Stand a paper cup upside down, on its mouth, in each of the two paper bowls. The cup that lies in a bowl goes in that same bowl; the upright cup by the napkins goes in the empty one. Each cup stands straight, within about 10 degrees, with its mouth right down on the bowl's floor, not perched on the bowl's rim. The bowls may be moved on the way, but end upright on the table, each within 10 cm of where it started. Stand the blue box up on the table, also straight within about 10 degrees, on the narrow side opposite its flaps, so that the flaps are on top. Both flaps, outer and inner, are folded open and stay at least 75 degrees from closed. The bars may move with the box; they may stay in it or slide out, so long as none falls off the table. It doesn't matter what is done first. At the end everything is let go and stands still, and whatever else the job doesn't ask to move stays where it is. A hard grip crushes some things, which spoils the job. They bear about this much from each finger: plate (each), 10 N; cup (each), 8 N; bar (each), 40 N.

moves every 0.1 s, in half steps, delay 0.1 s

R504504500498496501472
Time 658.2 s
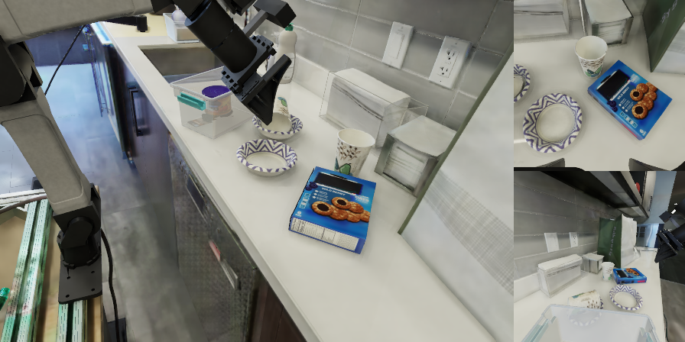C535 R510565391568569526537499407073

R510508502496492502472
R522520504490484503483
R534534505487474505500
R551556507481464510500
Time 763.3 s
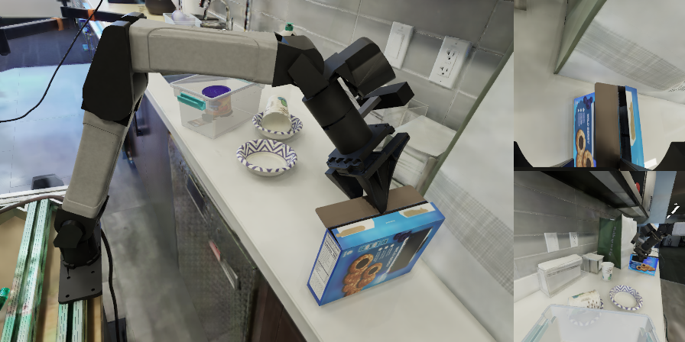C535 R556584349569571484532450419052

R491524487506492511500
R490512489505494513500
R489502492505494513500
R490492494502494512500
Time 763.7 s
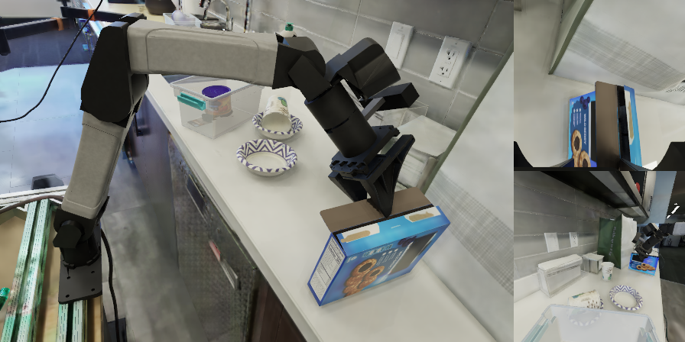C535 R557583347568572485533452419052

R492486498502494508523
R496480497501494506523
R501492488501492506512
R506506481501492506500
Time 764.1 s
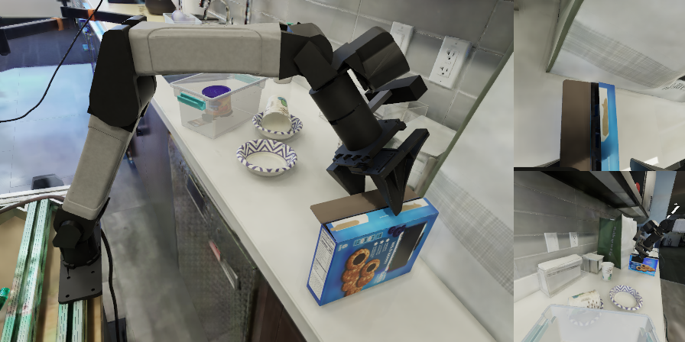C535 R557578345567572485533452419075

R505520479501492506500
R506524481501492506500
R504512495502492504500
R502502508502492504500
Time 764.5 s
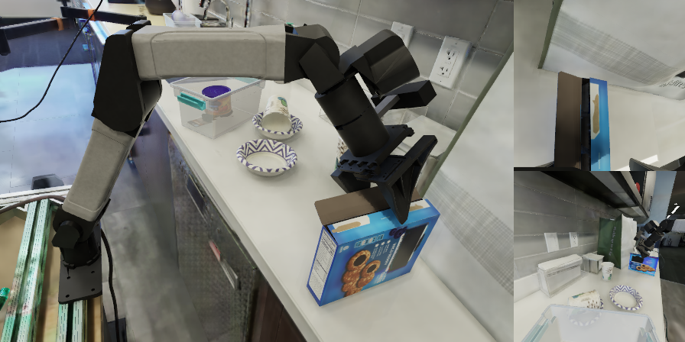C535 R557580341566574485534453418074

R499480523501492502500
R495462534503492501500
R488446542503492501500
R482442552503492501500
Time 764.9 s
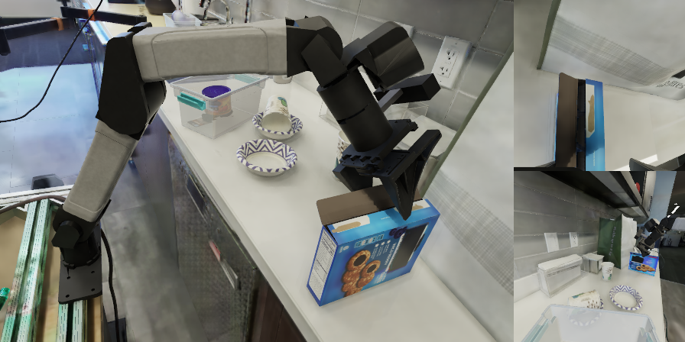C535 R557574342567573486534453419074

R480458551503494505500
R479476541503496510500
R481502524502500512500
R481520512500500513500
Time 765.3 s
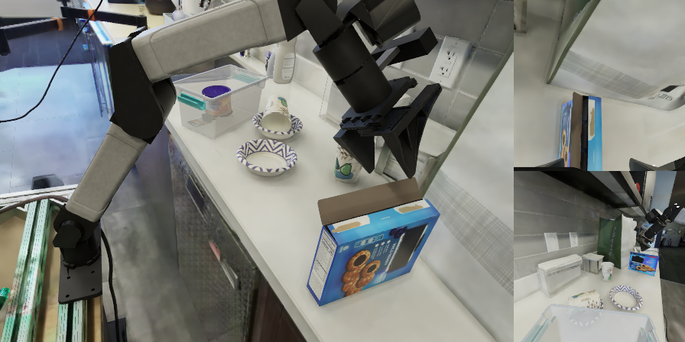C535 R557564348570571488535452419074

R484526508500500513500
R489522510500500509500
R494518510501500506500
R497516511
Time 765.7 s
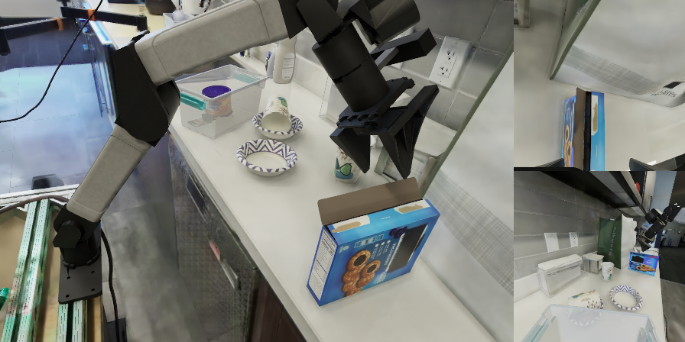C535 R555566348567573488536453419074

R498510510
R498504508
hold
hold
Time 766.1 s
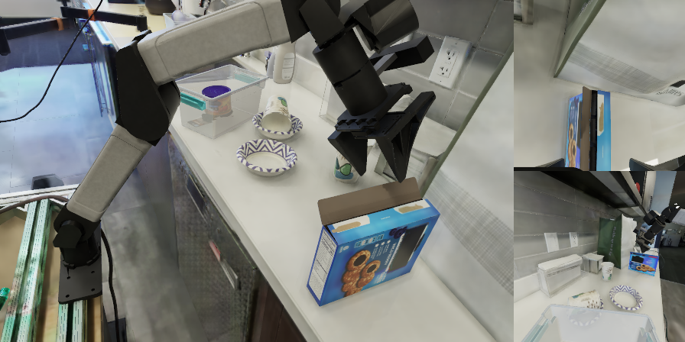C535 R554569349564576488538455419074

R502486499
R502482499
R502482499
R502482499
R502484499
R502484499
R500490504500500496478
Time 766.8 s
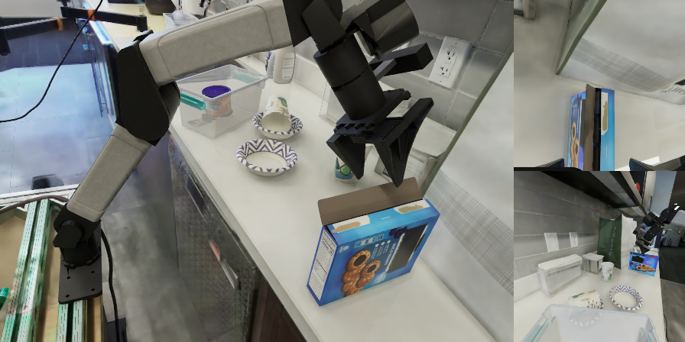C535 R554570349564576488538455419074

R497496511500500496478
R492514520500498496490
R490530528499498498510
R496540522
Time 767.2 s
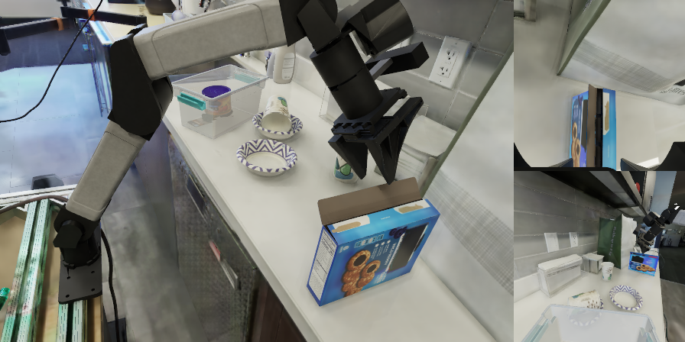C535 R552572351564576488539455420054

R509536513501500493500
R511530503501502493500
R510522497501502493500
R509514495501502493500
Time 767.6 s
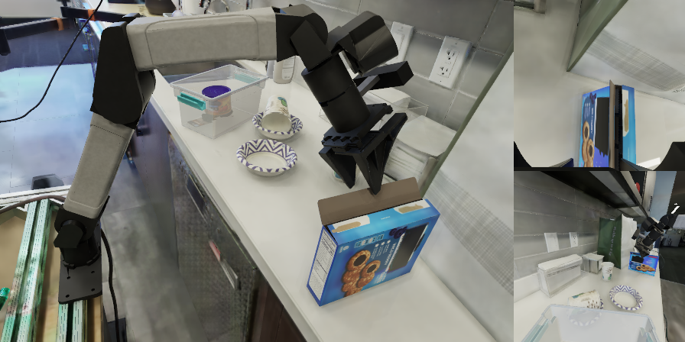C535 R552578353564576489539455420053

R504512495501500493500
R502514495
R502512495
R502514495
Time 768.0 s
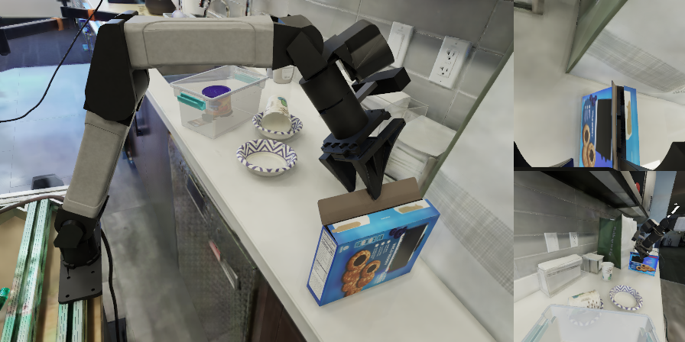C535 R553580353566574489538454420053

R502516495
R498516496
R498512496
R498506496
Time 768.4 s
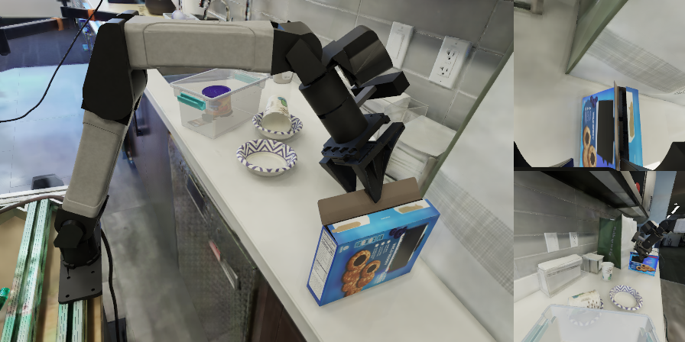C535 R553581353567574489537454420053

R495506496
R495506496
R495506498
R496504497
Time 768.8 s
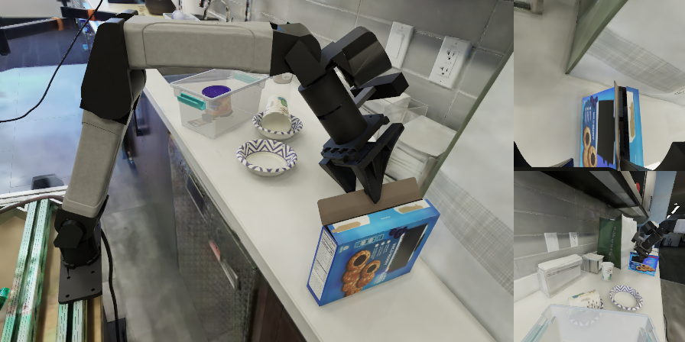C535 R553582353567573489537454420053

R496504497
R499504498
hold
hold
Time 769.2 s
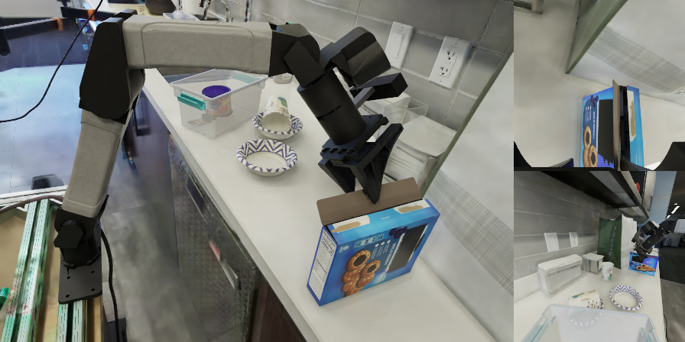C535 R553582353567573489537454420053

hold
hold
hold
hold
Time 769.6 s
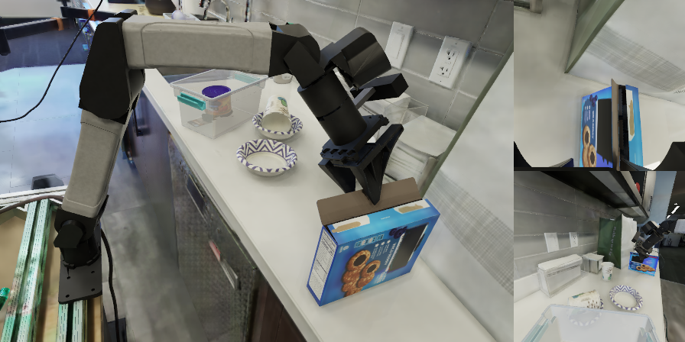C535 R553582353567573488537454419053

hold
R501504497
R503506496
R502508495
R503512494499500503500
R503512496
R504510500
R503510501
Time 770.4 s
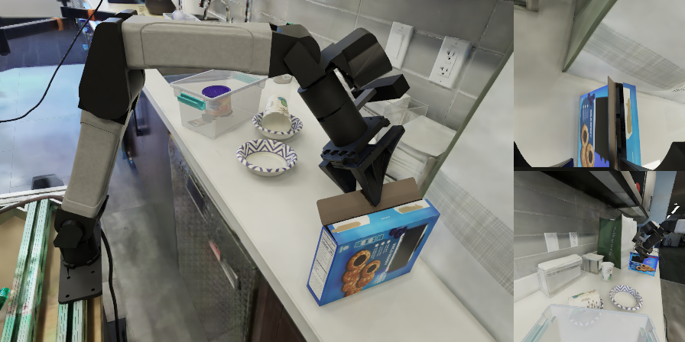C535 R553582352567573488537453419053

R504510500
R505512502
R503512501
R503510501
R503510501
R504510503
R503510501
R503510501
R503510501
R503510501
R505516502
R505522502500500504500
R507532501501500506500
R510540502500500509500
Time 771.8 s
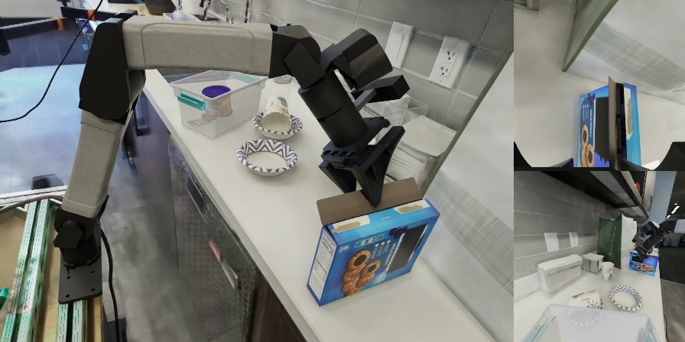C535 R553583352566574488537454420053

R509542495500500504500
R507540492
R505540488503500501500
R498540488
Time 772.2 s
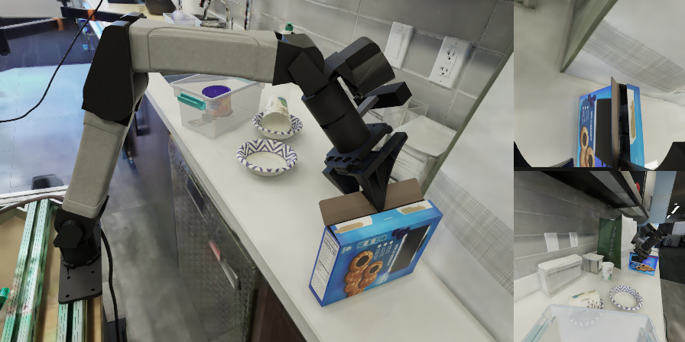C535 R556584351568572487536451420053

R496534484504498507500
R493530483506498511500
R492520489505498513500
R491510491505498513500
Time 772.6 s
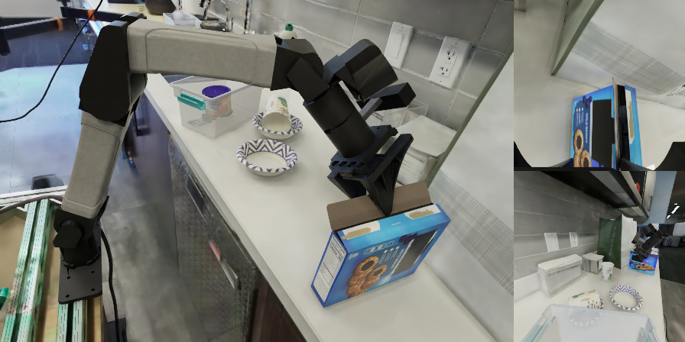C535 R557584348570570487535450420053

R489500492503500514522
R489488492502500512522
R493478490503500510512
R495468487
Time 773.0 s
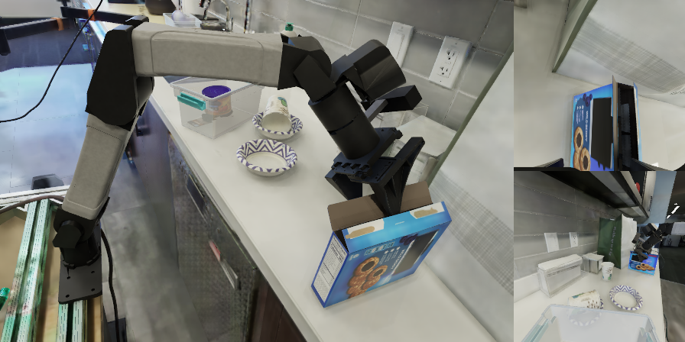C535 R557583347567573488537453420075

R498482479
R499500473
R499514476499500507500
R501516481499500507500
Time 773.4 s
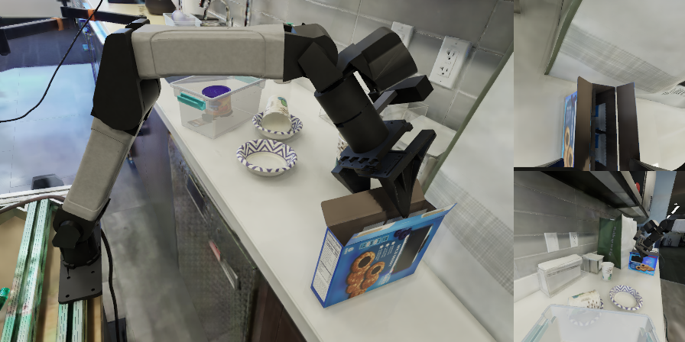C535 R558580343567573488536454419075

R499504494
R496490505
R491468516
R486452525
